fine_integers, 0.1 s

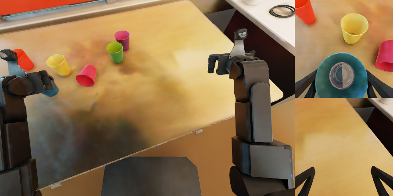R 604 -271 134, 84 -8 -54, -1 -99 14, 99. L 507 427 110, 69 19 -70, 28 -96 1, 76. Base. Camera 217 25 508, 49 0 -87, 1 -100 0
60440,-27065,13378,26476,889,14368,9901,50698,42735,10974,-27781,-3955,-11711,7591,0,0,0

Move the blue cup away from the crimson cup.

60441,-27066,13379,26476,877,14361,9901,50210,44409,9925,-27635,-4399,-11660,7007,0,0,0
